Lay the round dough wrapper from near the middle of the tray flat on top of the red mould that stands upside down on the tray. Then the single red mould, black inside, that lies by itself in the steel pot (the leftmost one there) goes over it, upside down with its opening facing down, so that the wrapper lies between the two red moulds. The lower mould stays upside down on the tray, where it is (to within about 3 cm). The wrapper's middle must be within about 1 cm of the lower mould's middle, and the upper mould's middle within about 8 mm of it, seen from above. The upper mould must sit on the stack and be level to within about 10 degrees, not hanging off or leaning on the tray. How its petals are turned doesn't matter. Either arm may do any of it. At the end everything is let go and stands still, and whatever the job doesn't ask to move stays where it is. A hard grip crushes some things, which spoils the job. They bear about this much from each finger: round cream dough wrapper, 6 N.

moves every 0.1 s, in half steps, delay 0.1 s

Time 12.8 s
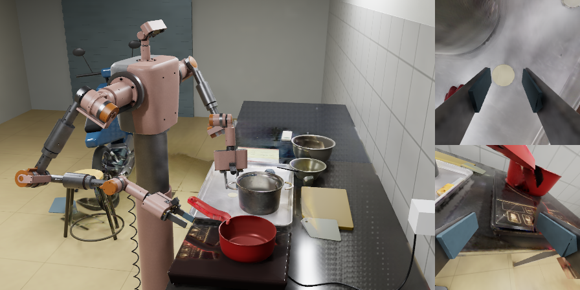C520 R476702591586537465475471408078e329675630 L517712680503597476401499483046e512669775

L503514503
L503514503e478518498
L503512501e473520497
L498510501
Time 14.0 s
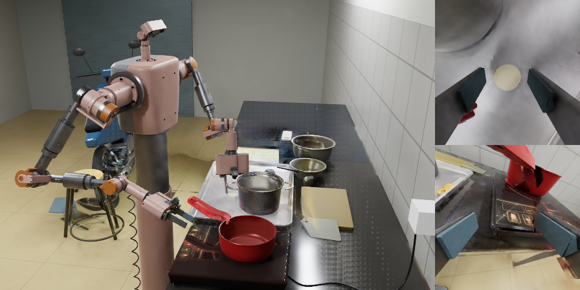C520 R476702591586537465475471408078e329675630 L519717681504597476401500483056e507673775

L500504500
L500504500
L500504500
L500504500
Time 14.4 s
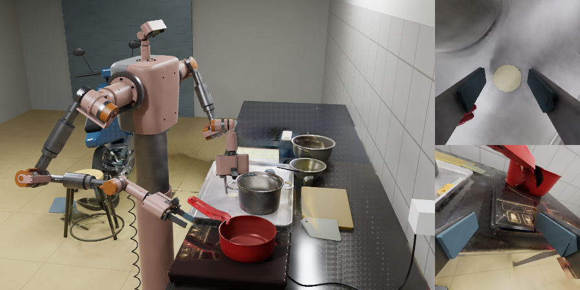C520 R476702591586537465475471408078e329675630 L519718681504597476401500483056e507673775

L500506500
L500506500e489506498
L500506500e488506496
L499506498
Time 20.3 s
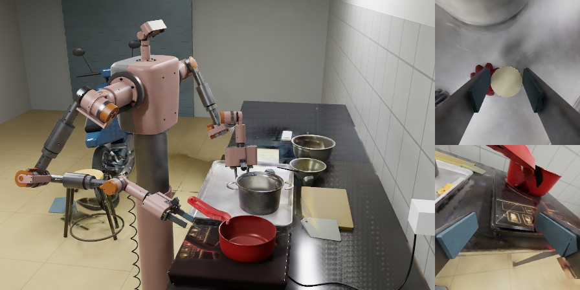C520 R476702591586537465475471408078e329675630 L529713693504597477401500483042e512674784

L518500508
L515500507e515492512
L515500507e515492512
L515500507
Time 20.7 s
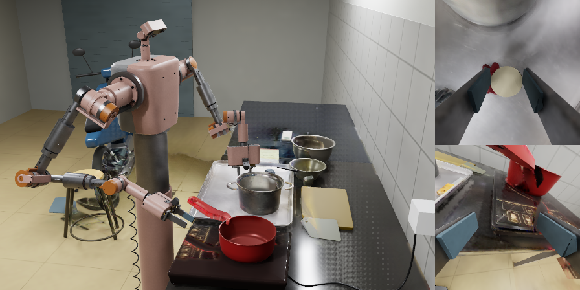C520 R476702591586537465475471408078e329675630 L532712694504597476402499483042e514673786

L511500507
L508500504
L507502502
L507502502
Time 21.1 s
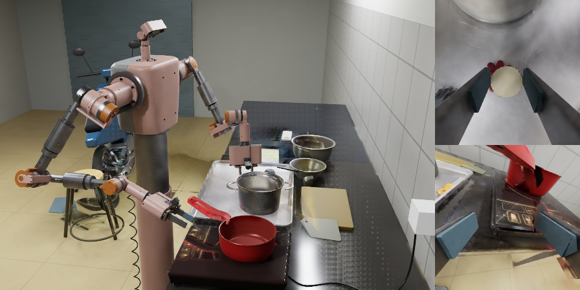C520 R476702591586537465475471408078e329675630 L534712695504597476401500483042e515672787

L508502504
L508504504
L508504504
L505502502
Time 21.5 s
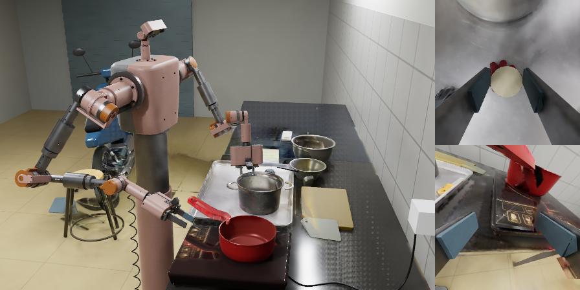C520 R476702591586537465475471408078e329675630 L535713696504597476401500483042e515672787

L505502502
L505502502
L505502502
L503504501
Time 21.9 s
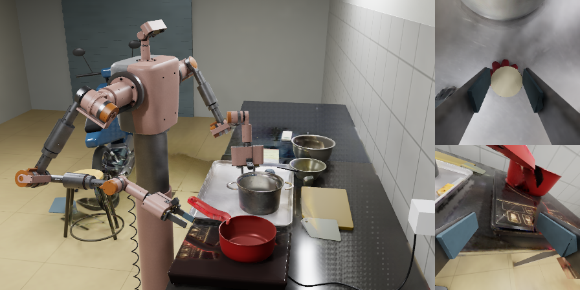C520 R476702591586537465475471408078e329675630 L536713696504597476401500483042e515672788

L502504499
L500504500
L500506500
L500506500
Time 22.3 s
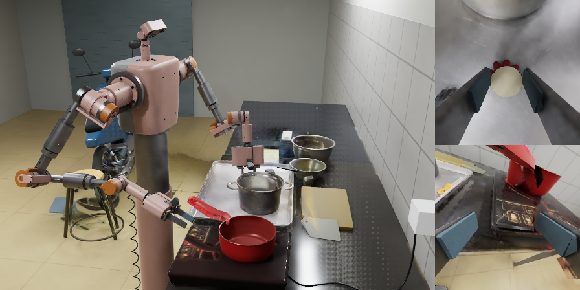C520 R476702591586537465475471408078e329675630 L537714696504597476401500483042e515672788

L500504500
L500506500
L502506499
L501504502
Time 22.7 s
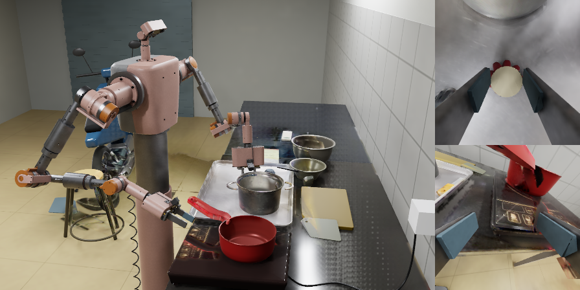C520 R476702591586537465475471408078e329675630 L537715696504597476401500483042e515673788

hold
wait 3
L503500501
L503500503
hold
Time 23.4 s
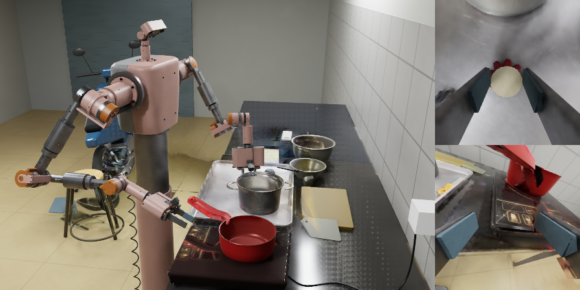C520 R476702591586537465475471408078e329675630 L537715697504597476401500483042e515673788

hold
hold
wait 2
L502500499500500500512
L500498500500500500512
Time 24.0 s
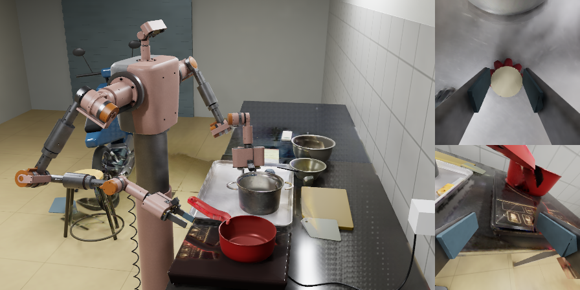C520 R476702591586537465475471408078e329675630 L537715697504597476401500483050e515673789

hold
hold
hold
hold
L501488502500500500524
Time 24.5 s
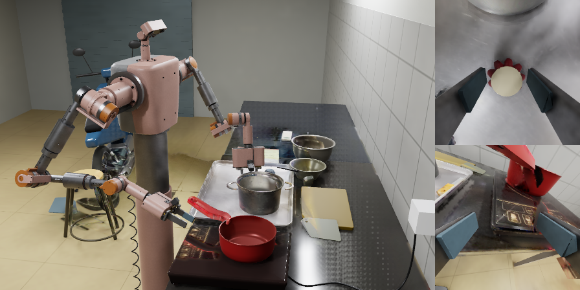C520 R476702591586537465475471408078e329675630 L537715697504597476401500483054e515673789

L500478504500500500524
L500472506500500500506
L500470506
L500470504
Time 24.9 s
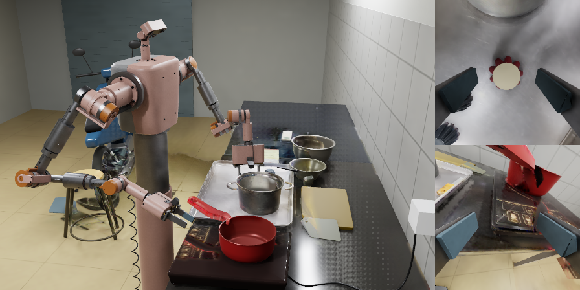C520 R476702591586537465475471408078e329675630 L537711698504597477401500483078e516672788

L500470504
L500476504
L500478506
L498474507
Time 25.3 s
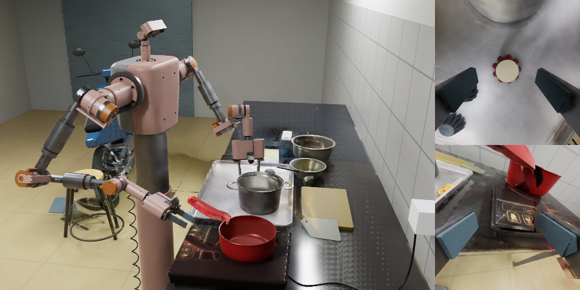C520 R476702591586537465475471408078e329675630 L537706699504597477401500483078e518670788

L498472507e517486506
L499472509e517486506
L500472511
L499472509
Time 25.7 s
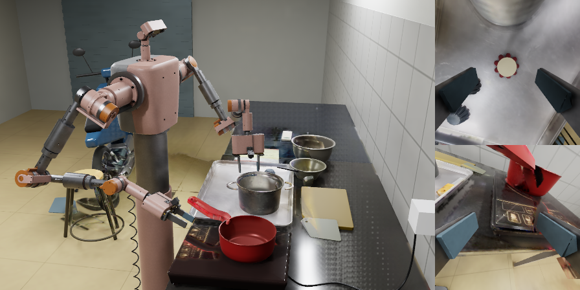C520 R476702591586537465475471408078e329675630 L536700701504597477401500483078e520668788

L498478505
L501488502
hold
hold
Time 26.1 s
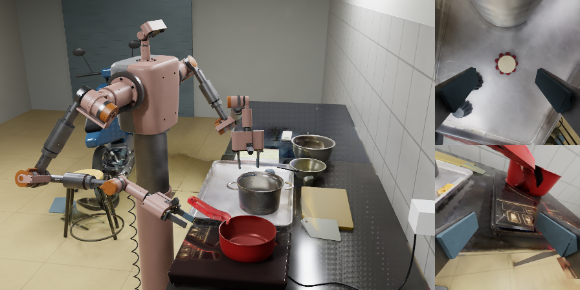C520 R476702591586537465475471408078e329675630 L536697702504597477401500483078e521667788

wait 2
L497500499499498503500e498502501
L488500491493496511500e494506500
L478500480488492526500e489510500
L468498471484486538500e484514497
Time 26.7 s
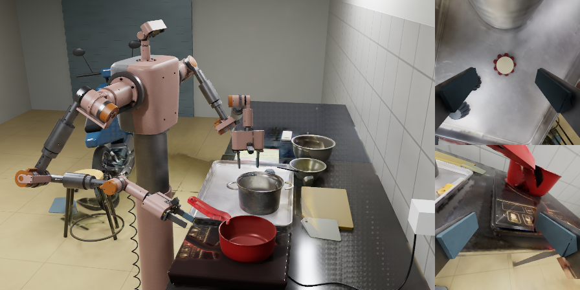C520 R476702591586537465475471408078e329675630 L534696700496596472402491481078e520668788

L465488462479482548500e480518497
L462474454472480557500e475520496
L465458451468476565500e470524498
L472440448464472571500e467526497
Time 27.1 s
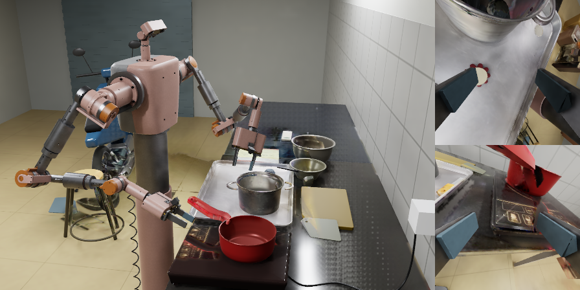C520 R476702591586537465475471408078e329675630 L527692692470584455415455474078e516671787

L488422451459470575500e463526497
L508408459458468577500e463526497
L528398471458468577500e462524495
L550394486457470573500e462522495
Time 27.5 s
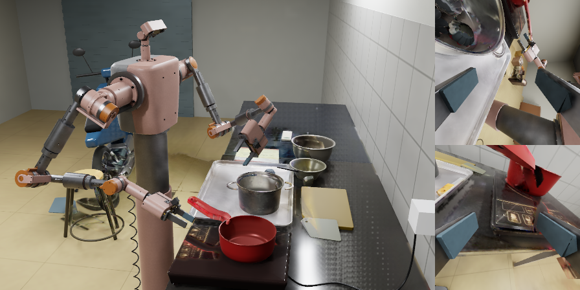C520 R476702591586537465475471408078e329675630 L527672682446536424464409482078e508677786

L566400501457470569500e462520495
L576412515461472563500e464520494
L578428527465476555500e468516495
L571444531470480545500e473512497
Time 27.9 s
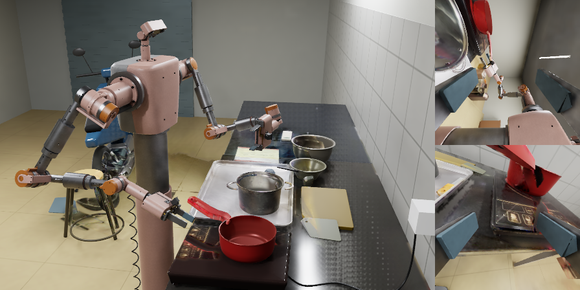C520 R476702591586537465475471408078e329675630 L539655683455494411505400504078e502680785

L555462529478484534500e480510497
L535480519488490519500e487506499
L514494508494496507500e496502500
hold
